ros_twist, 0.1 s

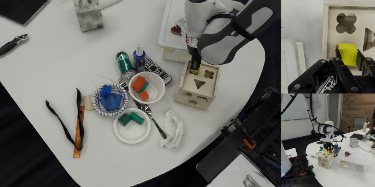R 459 16 166, -13 -15 -98, -57 82 -5, 30. Camera 219 508 918, 34 -30 -89, -65 -76 0

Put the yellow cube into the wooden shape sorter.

twist: {linear: {x: 0.016, y: 0.009, z: -0.009}, angular: {x: 0.00, y: 0.00, z: 0.00}}
gripper: {position: 0.000}
